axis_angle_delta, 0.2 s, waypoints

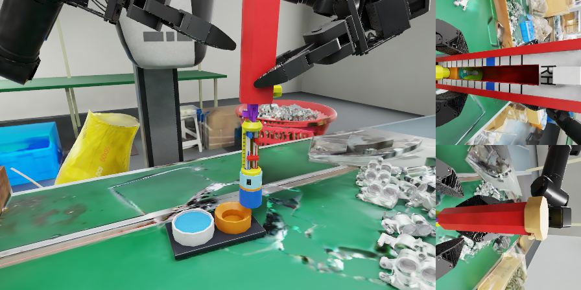R 411 -2 368, 30 86 -42, 94 -33 0, 62. L 429 42 308, -30 -84 -45, -94 34 -1, 47. Camera 835 -222 366, -85 39 -34, 42 91 -2

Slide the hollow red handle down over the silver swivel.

right position: -1.2 -3.9 2.8; rotation: -0.14 -0.73 -0.66 0.6; gripper: 6.3
left rotation: -0.42 -0.90 0.10 0.1; gripper: 3.1
